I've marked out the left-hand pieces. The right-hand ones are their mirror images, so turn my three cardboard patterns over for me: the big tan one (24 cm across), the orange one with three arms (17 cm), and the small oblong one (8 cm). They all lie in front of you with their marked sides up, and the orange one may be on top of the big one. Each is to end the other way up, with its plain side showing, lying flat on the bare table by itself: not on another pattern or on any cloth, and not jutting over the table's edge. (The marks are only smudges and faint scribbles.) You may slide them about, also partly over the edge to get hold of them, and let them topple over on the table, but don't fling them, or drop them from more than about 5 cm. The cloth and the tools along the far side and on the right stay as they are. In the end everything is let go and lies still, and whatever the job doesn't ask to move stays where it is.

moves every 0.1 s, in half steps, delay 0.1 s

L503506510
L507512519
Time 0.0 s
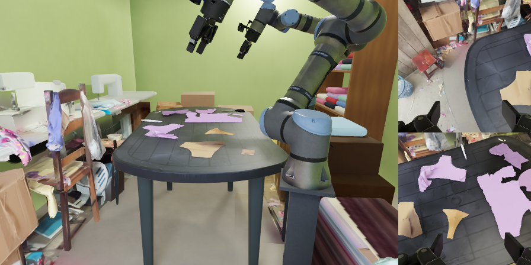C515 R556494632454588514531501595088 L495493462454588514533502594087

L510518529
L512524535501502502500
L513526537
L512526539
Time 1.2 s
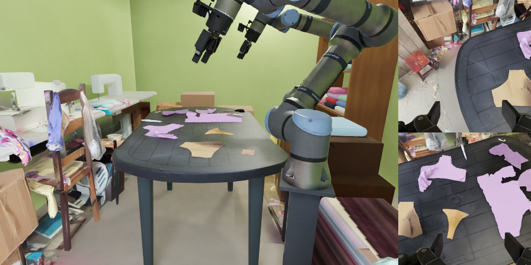C515 R556494632454588514531501595088 L499501474453587516534501594087

L512528539
L513526537
L513526537501502502500
L513524537
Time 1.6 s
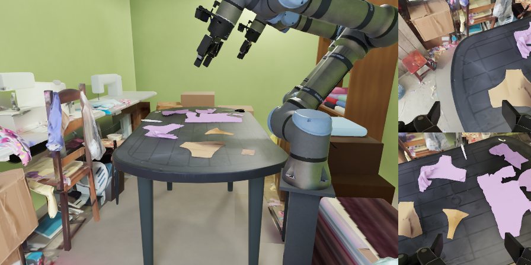C515 R556494632454588514531501595088 L500504479453587517535501594087

L514526538
L514526538
L513526541499502503500
L513526541
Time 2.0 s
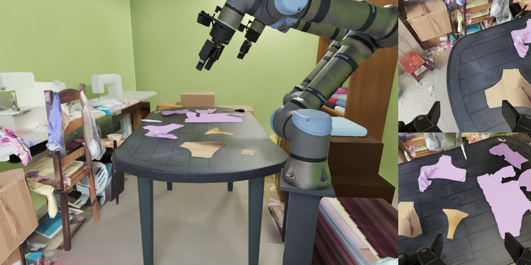C515 R556494632454588514531501595088 L502507484452586517536501593087

L513526541
L513524537501502502500
L513526537
L513526537
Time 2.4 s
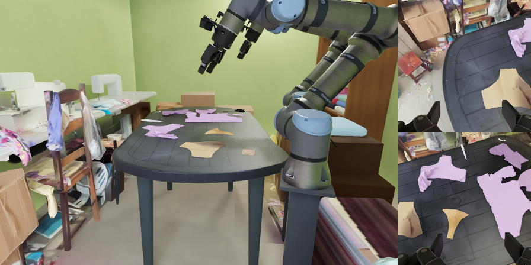C515 R556494632454588514531501595088 L504510488452586518536501593087

L513526537501502502500
L512526539
L512528539
L512528539
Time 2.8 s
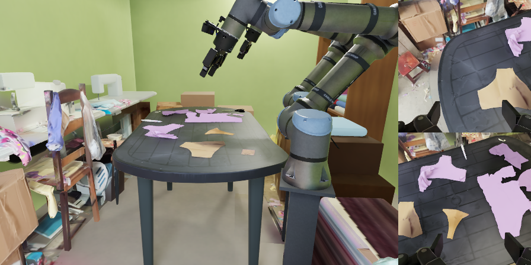C515 R556494632454588514531501595088 L505513493451585519537501593087

L512528539501502502500
L513526537
L513526537
L513526537
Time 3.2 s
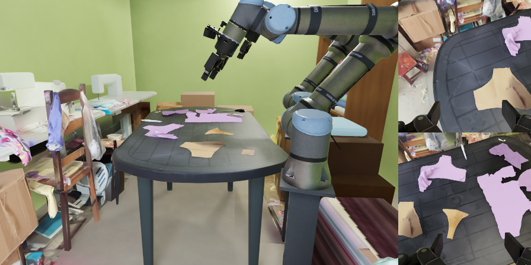C515 R556494632454588514531501595088 L507516498451585519537501593087

L514526538501502502500
L514526538
L514526538
L512528539
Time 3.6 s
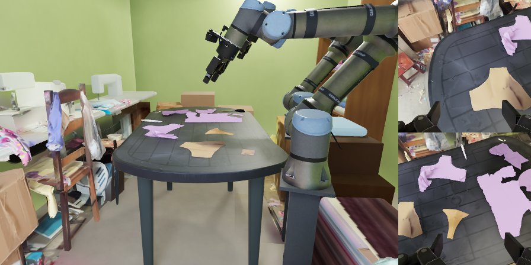C515 R556494632454588514531501595088 L508519502451585520538500593087

L513528541501502502500
L513526537
L513526537
L513526537
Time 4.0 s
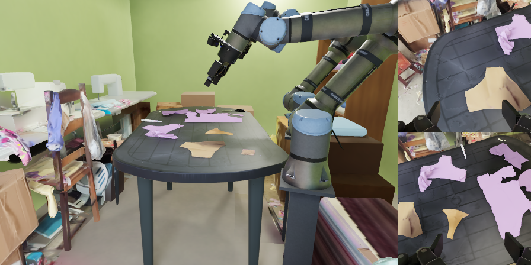C515 R556494632454588514531501595088 L510523507450584521539500592087

L514526538501502502500
L512526539
L513526541
L513526541
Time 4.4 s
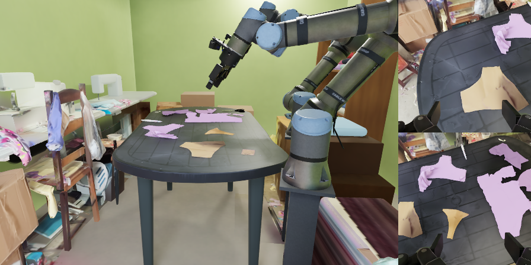C515 R556494632454588514531501595088 L511525511450584521539500592087

L515528540501502502500
L513526537
L513526537
L513526537
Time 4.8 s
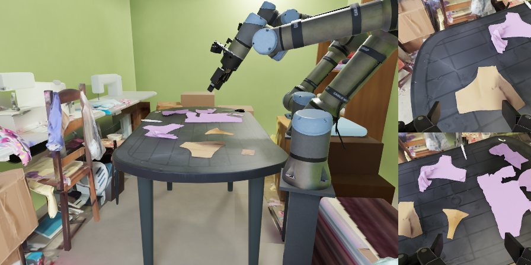C515 R556494632454588514531501595088 L513528516450584522540500592087

L513526537501502502500
L514526538
L514526538
L513528541501502502500
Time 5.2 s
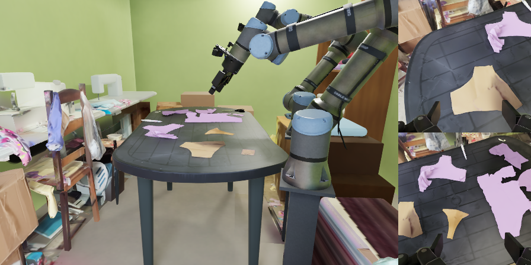C515 R556494632454588514531501595088 L515531520449583523540500591087

L513528541
L513526537
L513526537501502502500
L513526537
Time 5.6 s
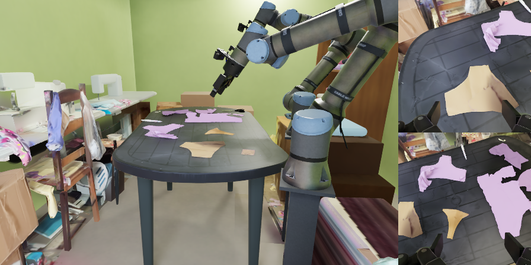C515 R556494632454588514531501595088 L516535526449583523541500591087

L514526538
L514526538501500502500
L515526540501500502500
L515526540502502503500
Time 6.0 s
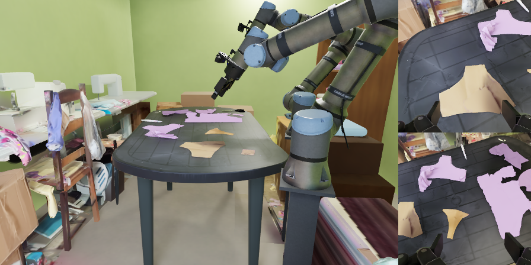C515 R556494632454588514531501595088 L518538530449582524541499591087

L513528541
L513526537
L513526537
L513526537
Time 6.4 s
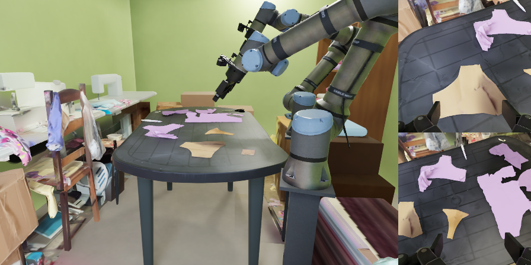C515 R556494632454588514531501595088 L519540534448582525542499591087

L513526537
L514526538499502503500
L512526539
L513524541
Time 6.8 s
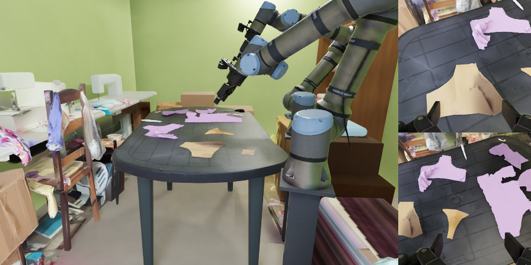C515 R556494632454588514531501595088 L521544539448582525542500591087

L513524541
L512522539
L512522539501502502500
L512522539
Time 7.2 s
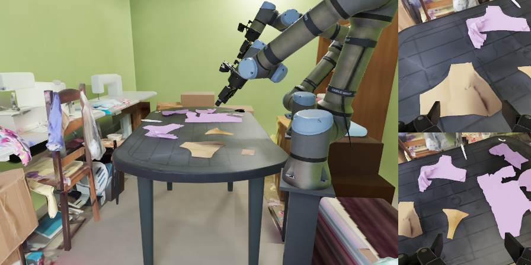C515 R556494632454588514531501595088 L523547543447581525543500590087

L510522540
L510522540502502503500
L510522540
L512524542
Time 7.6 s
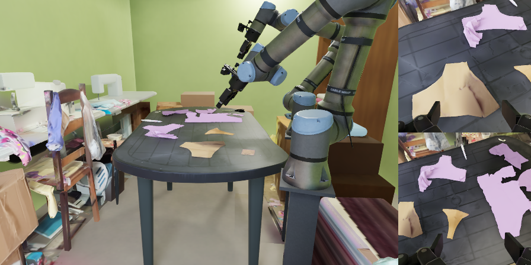C515 R556494632454588514531501595088 L524550548447581526544500590087

L513524541
L512522539
L512522539501502502500
L512522539
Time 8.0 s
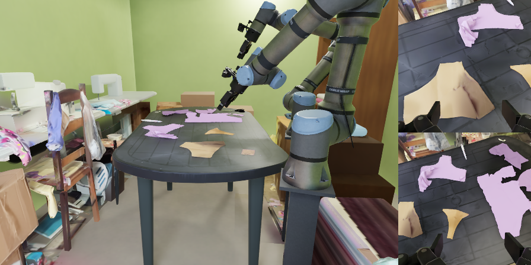C515 R556494632454588514531501595088 L526553553447580526544500590087

L512522539
L512524539502502503500
L512524542
L512524542
